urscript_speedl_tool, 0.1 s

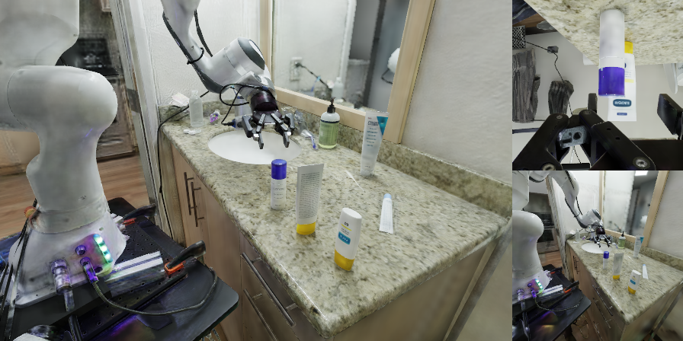R 46 252 662, 17 47 -87, 98 1 20, 62. Camera 388, 0 44 90, 100 0 0

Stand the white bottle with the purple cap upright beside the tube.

speedl(in_tool([0.003, -0.002, 0.001, 0.00, 0.00, 0.00]), a=5)
rq_move(73)
